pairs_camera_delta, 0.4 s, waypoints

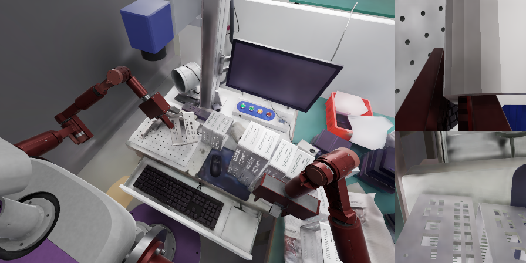R 260 265 625, -2 58 81, -87 -42 27, 92. L -127 -28 826, 59 72 36, 60 -10 -79, 3. Camera 789, 0 -58 -81

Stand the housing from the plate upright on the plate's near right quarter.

L: position x=+16 y=-3 z=-5 rotation rx=+11.4 ry=+11.3 rz=+7.6 grip=-3
